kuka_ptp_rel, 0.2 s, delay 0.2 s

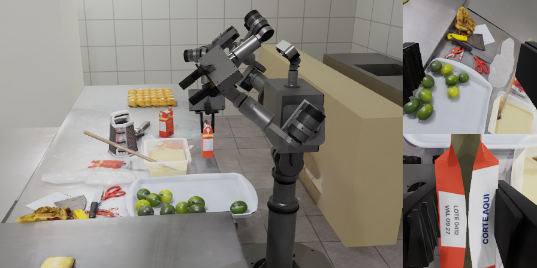R joints 40 99 -18 -37 145 80 -23, 312 108 180, 0 24 -97, 100 0 0, 32. L joints -39 93 -115 -95 71 147 18, 409 428 420, 80 1 -60, 30 -87 39, 72. Camera 514 1774 774, -10 -93 -34, -99 11 0

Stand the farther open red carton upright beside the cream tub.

R: PTP_REL {A1 -1.23, A2 0.90, A3 -0.24, A4 0.65, A5 -0.42, A6 -0.82, A7 -0.25}
R: GRIP(21.8)
